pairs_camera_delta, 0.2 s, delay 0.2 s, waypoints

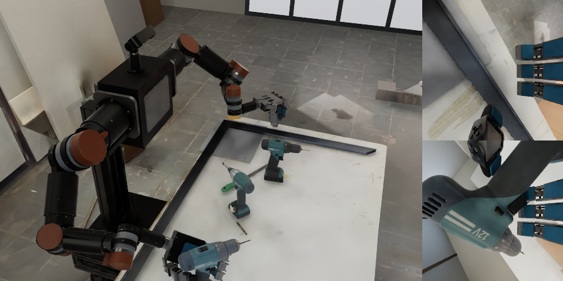R -19 436 1420, 44 12 -89, -89 19 -41, 49, tips -101 -60 140, -107 -123 141, -81 -140 138, -53 -154 133. L 341 -97 2287, 3 81 59, 41 -54 73, 41, tips -101 63 137, -101 119 137, -74 133 135, -43 141 126. Camera 1294, 0 -83 -56

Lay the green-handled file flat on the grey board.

R: position x=-4 y=-4 z=+6 rotation rx=+0.2 ry=+0.0 rz=+0.2 grip=+50 thumb thumb_x=-1 thumb_y=+11 thumb_z=+5 index index_x=-25 index_y=-35 index_z=+4 middle middle_x=-24 middle_y=-36 middle_z=+4 ring ring_x=-22 ring_y=-37 ring_z=+6 | L: position x=+0 y=+0 z=+0 rotation rx=-0.1 ry=+0.1 rz=-0.2 grip=+2 thumb thumb_x=+0 thumb_y=+0 thumb_z=+0 index index_x=+1 index_y=-1 index_z=-1 middle middle_x=+0 middle_y=+0 middle_z=+0 ring ring_x=+0 ring_y=-1 ring_z=-1
